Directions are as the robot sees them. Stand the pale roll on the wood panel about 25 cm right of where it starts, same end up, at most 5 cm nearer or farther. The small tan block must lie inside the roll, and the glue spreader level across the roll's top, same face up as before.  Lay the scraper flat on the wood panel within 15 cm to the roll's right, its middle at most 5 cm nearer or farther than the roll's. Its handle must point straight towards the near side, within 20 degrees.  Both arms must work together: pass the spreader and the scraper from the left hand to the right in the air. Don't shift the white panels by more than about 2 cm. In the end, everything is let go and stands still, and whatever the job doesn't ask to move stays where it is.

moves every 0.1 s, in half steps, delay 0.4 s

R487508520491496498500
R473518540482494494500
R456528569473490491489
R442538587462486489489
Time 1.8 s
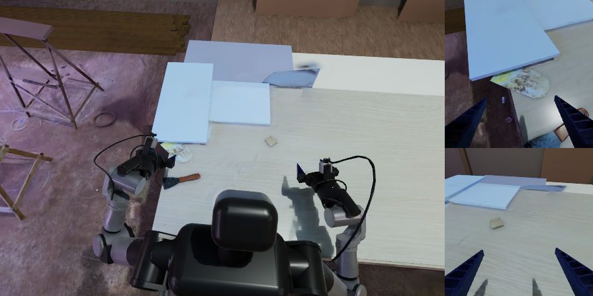C558 R591741384482529594598499519104e602750263 L433741396528557577594500467104e397744300

R435540600459484486486
R436542603457484484491
R434544604455484485488
R436540603457486486491
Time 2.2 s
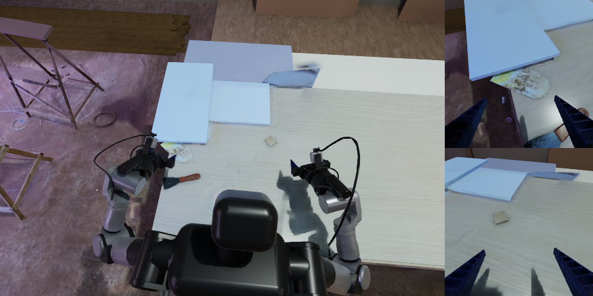C558 R584746394478545587597498525097e607745280 L433741396528557577594500467104e397744300

R436544597460488488492
R448544586466490490495
R472530553478496493500
R488530532489500499500
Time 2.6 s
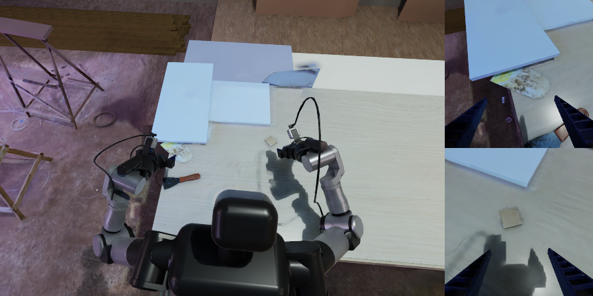C558 R570755415476572565593497538081e602730314 L433741396528557577594500467104e397744300

R490542532
R494532518
R501510504
hold
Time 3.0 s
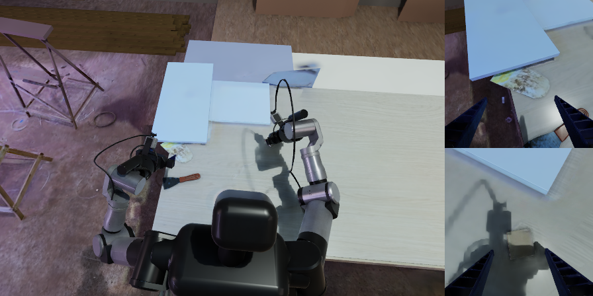C558 R560762430476584548589500545075e583716335 L433741396528557577594500467104e397744300

hold
hold
R503504495499504498500
R504506491
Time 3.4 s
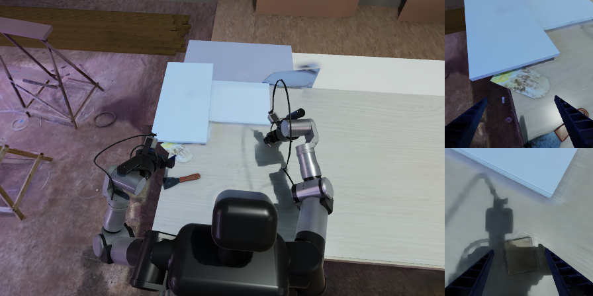C558 R558767433476585547589500545075e578714338 L433741396528557577594500467104e397744300

R500504494
R500504494500502500500
R500504492500504500500
R500502494
R499504498
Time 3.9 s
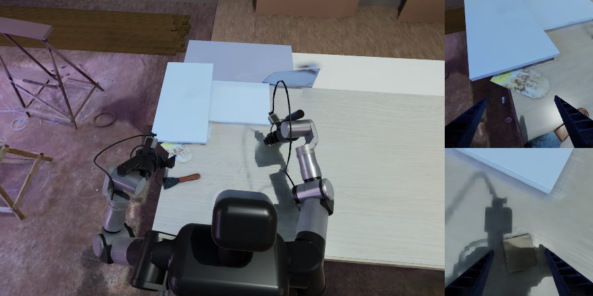C558 R559768432477585547590500543075e579715337 L433741396528557577594500467104e397744300

R498510501
R498512501
R496512499
R498514499
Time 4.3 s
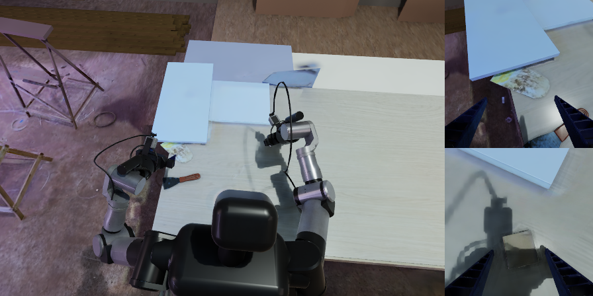C558 R560769430478585547591500541075e580717336 L433741396528557577594500467104e397744300

R496514499
R498514499
R498516499
R500500500
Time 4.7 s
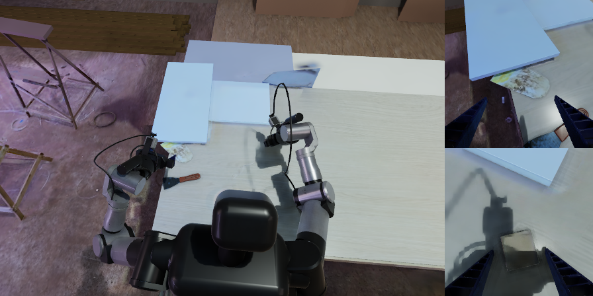C558 R560771430479585548591500541075e580718336 L433741396528557577594500467104e397744300

R500500500500500500500
hold
hold
R499500498500500500460
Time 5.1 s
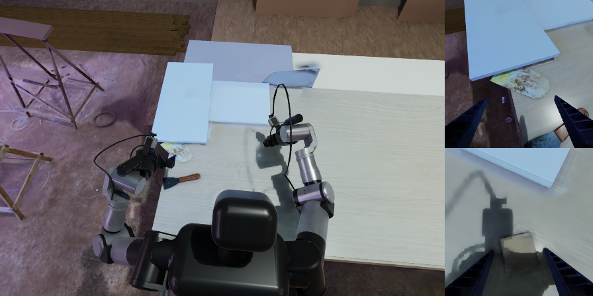C558 R559772431478585549591500541075e580719336 L433741396528557577594500467104e397744300

R499498498500500500460
R500498500500500500470
R500498500500500500484
R500498500500500500484
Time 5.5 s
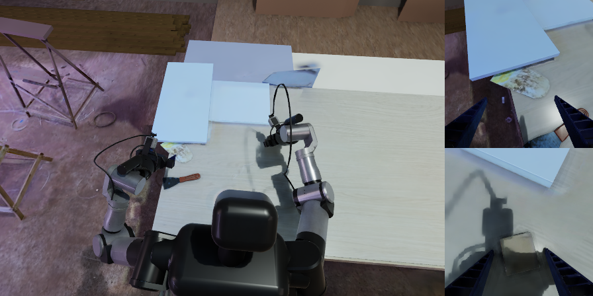C558 R559772431478585549591500541068e580719336 L433741396528557577594500467104e397744300

R500498500500500500484
R501480487500504500490
R503460472500510500490
R504458445502526499490
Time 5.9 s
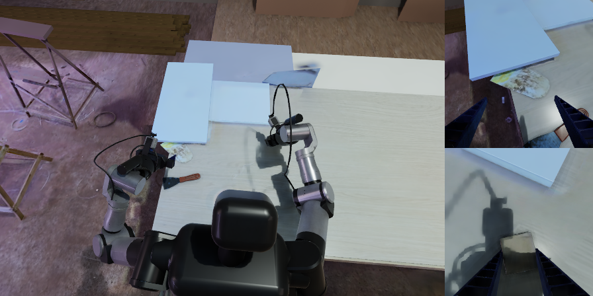C558 R559772431478585549591500541047e581719335 L433741396528557577594500467104e397744300

R506466420502540499490
R503482406503544497490
R502488404504548499490
R501494401502548499490
R504494404502550499490e527508476
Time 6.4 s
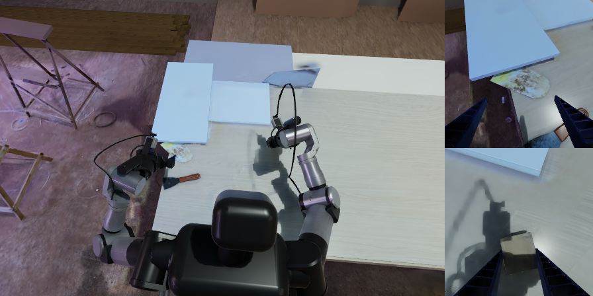C558 R562766422487585550597501524047e587723331 L433741396528557577594500467104e397744300

R502496402502550499490e544472485
R507498401501548498490
R506494403501548498490
R510494402501548496490e535380514
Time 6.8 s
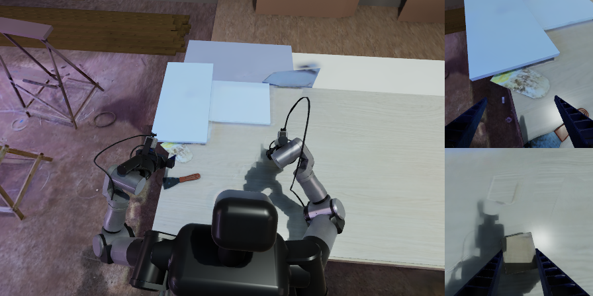C558 R564764401508585552599500485047e593729324 L433741396528557577594500467104e397744300

R510494402501548496490e515384517
R510496402501548496490
R510496402501548496490
R510496402499550498490
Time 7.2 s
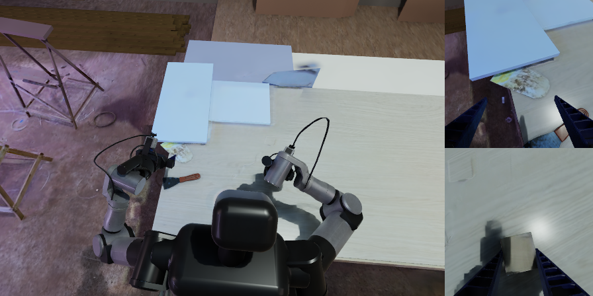C558 R566765380527586544584501446047e602716323 L433741396528557577594500467104e397744300

R510494404499550498490
R510496402501550498490
R510498402501550498490
R508498403500548500490
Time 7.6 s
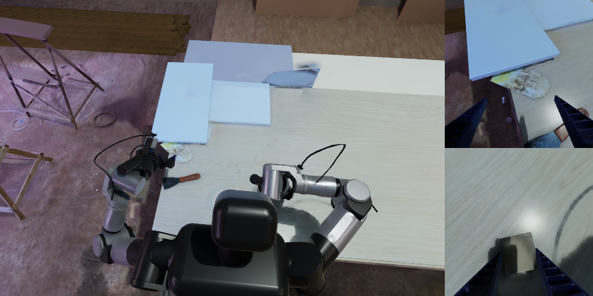C558 R568764359543585530556500417047e602697326 L433741396528557577594500467104e397744300

R504518429498532501490
R505540455500516500490
R501540473498506501490e491490504
R501530487e487476505
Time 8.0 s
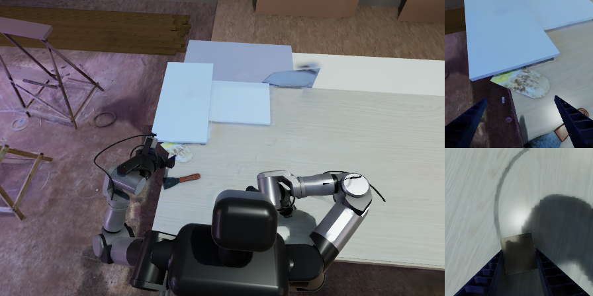C558 R570764338552585510518501402047e599690328 L433741396528557577594500467104e397744300

R502510499499500498522
R501502498500500500522
R498500501500500500516
Re492482502
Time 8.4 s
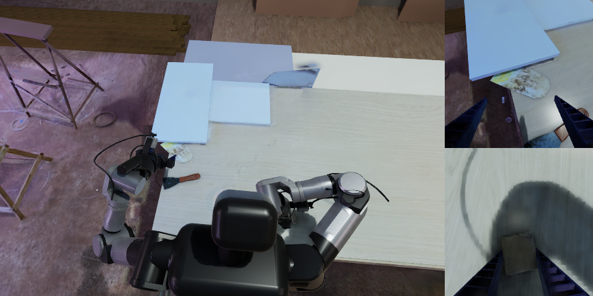C558 R571770329553585503506500400047e599690328 L433741396528557577594500467104e397744300

Re494482502
hold
hold
hold
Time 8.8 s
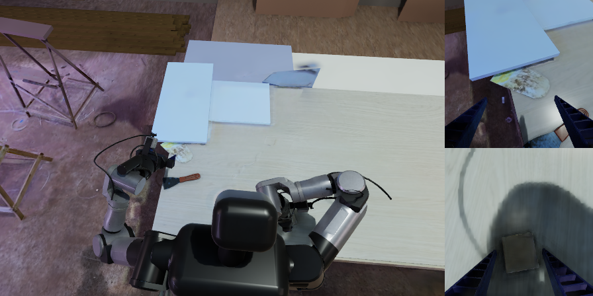C558 R571771329553585503506500400067e598688329 L433741396528557577594500467104e397744300

hold
hold
hold
hold
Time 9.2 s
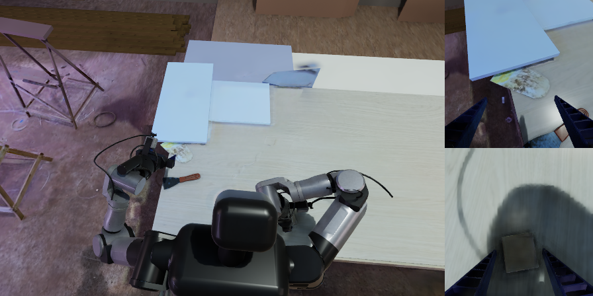C558 R571771329553585503507500400067e597686329 L433741396528557577594500467104e397744300

hold
R498478501 L501502498494490500500
R498456501 L504506493487480497500
R462440514502500514478 L511506487479468497500
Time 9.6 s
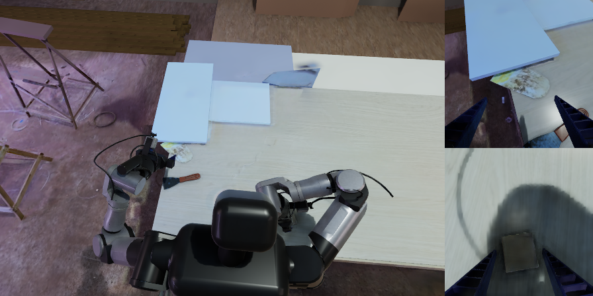C558 R571771329553585503506500400067e597685329 L433741396528557577594500467104e397743301

R426436519501502529478e496434478 L511510485472456495500e483438560
R402440527503504534479e491438482 L514508484470454495500e486424572
R394444530503504536489 L511512481467452498500
R386458530501504537494 L512510482468450496500
R383468528501504537500 L512510482468450496500
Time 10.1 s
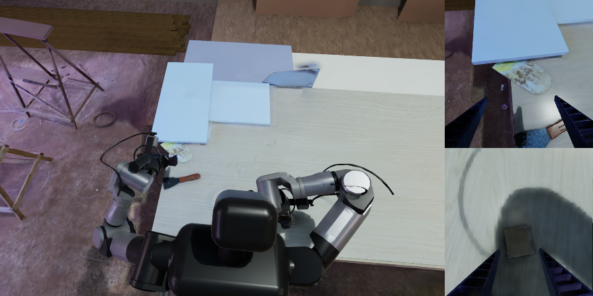C558 R565762329547588501506498400053e597680327 L433743394514567573599492488104e397739308

R381482527501502535500 L508512482467450494500e507378550
R381490527500502533500 L506512484467448494500
R384498524499504529500 L507512486470448489500
R389502525499504527500 L510510483473448484500
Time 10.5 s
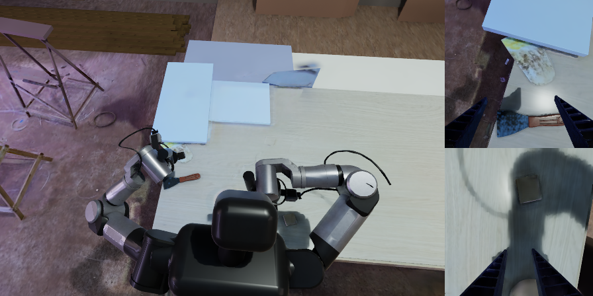C558 R543752334522597500502500400037e594673326 L436746389493583556595489528104e395720322

R416502518500502523500e474532525 L510510481478446479500
R441500513500502516500e484530519 L512512482481446474500
R470500506500500508500 L514514482484448471473
R490500503 L514514482488448468473e475482475
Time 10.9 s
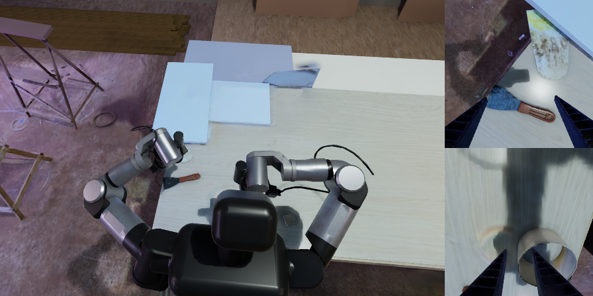C558 R518751339499600500500500400037e587674331 L439749385484594530576493564104e398703331

L512514482489448466472e466472463
L506512484490446468485
L508514483490448468480
L510514483490448468486
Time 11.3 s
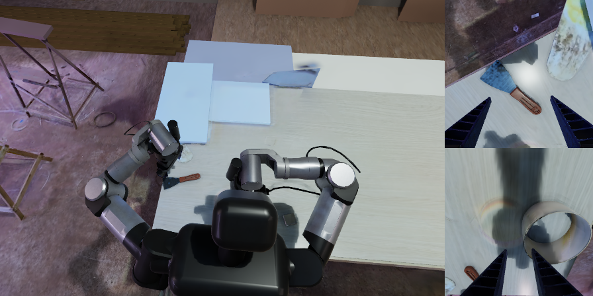C558 R507751342490599500500500400037e584679334 L442752381496599512543491590085e398701331

L511516481490450470484
L512518482491452471490
L514534490495470481495
L515550496498488492500
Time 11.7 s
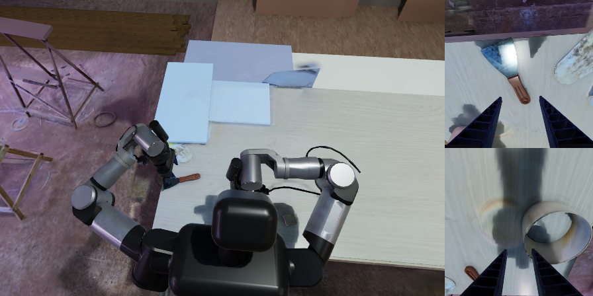C558 R507751342490599501500501400037e584679334 L445754377518598507503493600055e391698322

L510532497
L505510497
hold
hold
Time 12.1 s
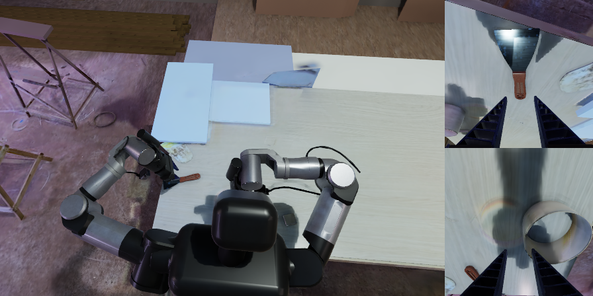C558 R507751342490599501500501400037e584679334 L448759375533594510474499597043e386698314

R492512494 L501522502
R484522488 L501542504500504500500
R490540484498500499495 L506548498
R496552485498498499495 L511542503
R501550487498498499493 L508526500500500500467
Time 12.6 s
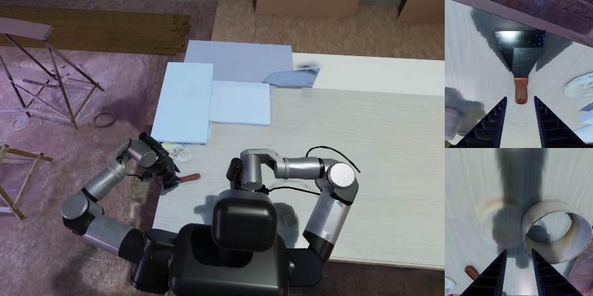C558 R507751342489599501499501400037e583679335 L449763375533594510473500596043e386700314

R503540489499498498495 L502508499500500500467
R504522491499498498469 L500500500500500500481
R504508491498496499471 L500500500500500500485
R502502493499498498486 L500500500500500500485
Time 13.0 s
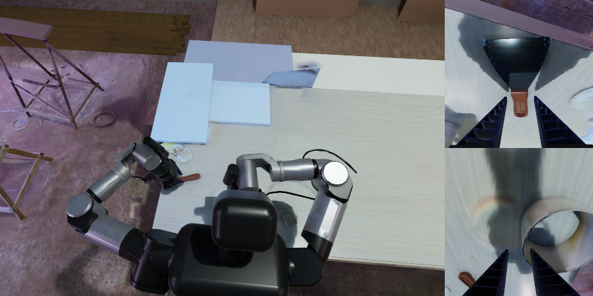C558 R504759341489599501498500400032e581682336 L450771376533594509475500597037e387704315

R501502496 L498500501500500500485
R501502496
R503502497
R503502497
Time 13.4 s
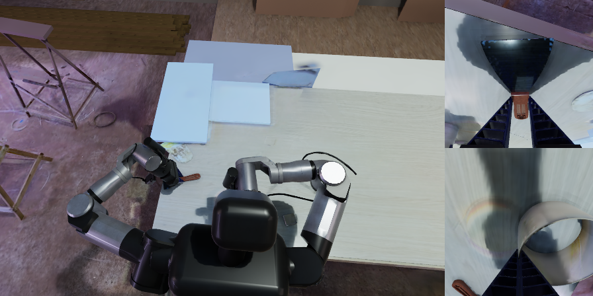C558 R504763340489599500498500400003e581684337 L451771375533594509475500597026e387705315

R503502497
R503502497
R503502497
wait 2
R510482497
R516460500
R547452506 L502480499
R579458509 L502458499
R602478504 L523430502500506500490
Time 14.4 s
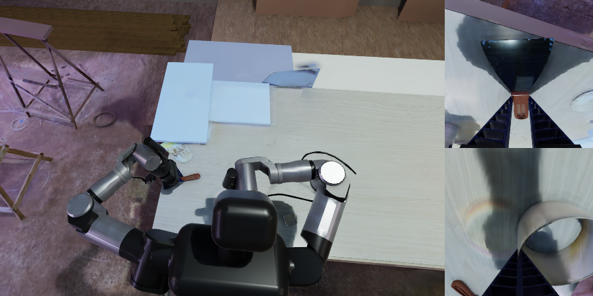C558 R505762340490600500498500400002e582684336 L450771376533594509475500597026e387704315

R611492504 L545416499500510500490
R615500503e595516420 L583434501503516497490
R613498506e583516414 L607462499504522499490
R615498503 L618482492500526500490
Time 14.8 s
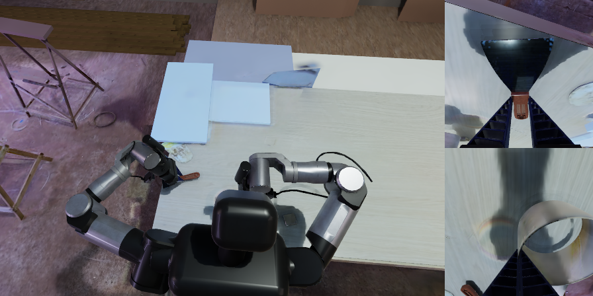C558 R518755340491600500499500400002e593680329 L451766375533594508476501597026e388703317

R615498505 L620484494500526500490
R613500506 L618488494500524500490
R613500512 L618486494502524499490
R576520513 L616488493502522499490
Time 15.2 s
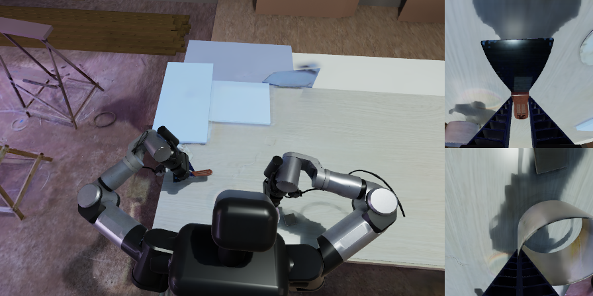C558 R543754341491600500500500400002e611682313 L468755374534594504488500599026e396704328

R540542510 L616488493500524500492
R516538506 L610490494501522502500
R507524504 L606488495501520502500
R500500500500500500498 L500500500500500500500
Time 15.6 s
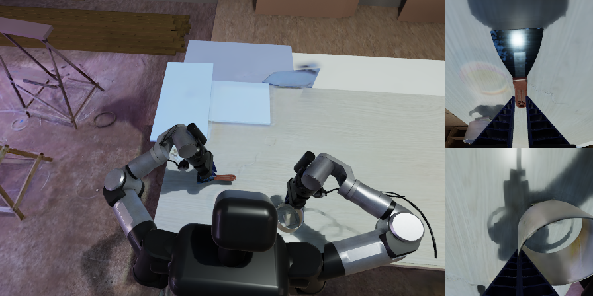C558 R565756341490600500501500400002e620680296 L493753373535594498506500600015e414707342

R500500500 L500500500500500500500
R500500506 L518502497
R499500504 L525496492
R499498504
